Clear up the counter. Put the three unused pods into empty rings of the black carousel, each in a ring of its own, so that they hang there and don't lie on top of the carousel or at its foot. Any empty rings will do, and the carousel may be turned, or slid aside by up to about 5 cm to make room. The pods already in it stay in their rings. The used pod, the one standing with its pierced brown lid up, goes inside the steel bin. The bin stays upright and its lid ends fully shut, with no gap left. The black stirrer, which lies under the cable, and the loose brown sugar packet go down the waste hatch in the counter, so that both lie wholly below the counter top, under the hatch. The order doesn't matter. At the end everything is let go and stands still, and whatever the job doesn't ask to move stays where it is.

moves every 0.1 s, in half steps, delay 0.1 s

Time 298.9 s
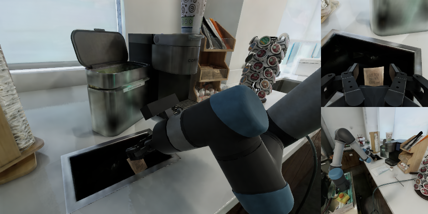C525 R488576340441564549564500577063

hold
hold
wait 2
R505498505500500498500
R515496521503500492500
R533494544507498485500
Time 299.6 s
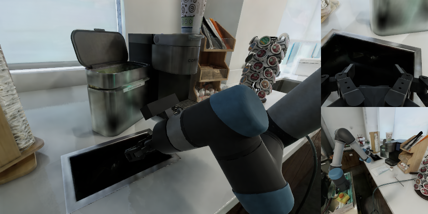C525 R489576340441565549564500577070

R556492573510494475500
R582488599512490466500
R609486620513488458500
R635482635515484450500
R660482641512480443500
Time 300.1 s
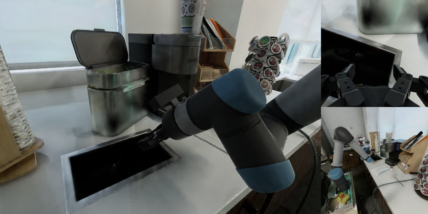C525 R499574354450570551559485579070

R683480641510476441500
R700478636507472438500
R712478624503470438500
R719478607498468441500
R718478588495468444500
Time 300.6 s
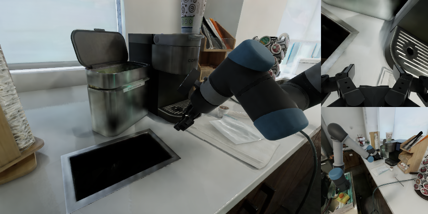C525 R528571375468581549540465585070

R711478569492468450500
R698480551489468456500
R681482535488470461500
R656484523487474467500
R626488512490478476500
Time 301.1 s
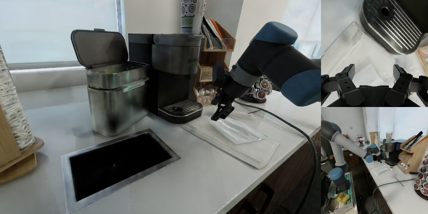C525 R555567384480589542518461590070

R592492506491484482500
R559496502494490489500
R533500500497494495500
R516502499
R508502499
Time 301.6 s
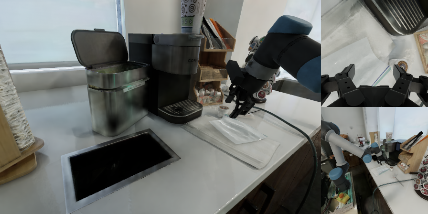C525 R568566385486592537507463593070

R504502499
R502504498
R502504498
R500502498
hold
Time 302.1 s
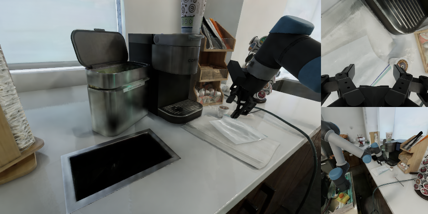C525 R569566385485592537507464593070

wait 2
R503500507498500498500
R516502523497496493500
R536506549494488487500
R561510580489480482500
R589516607484472475500
R616520628480466472500
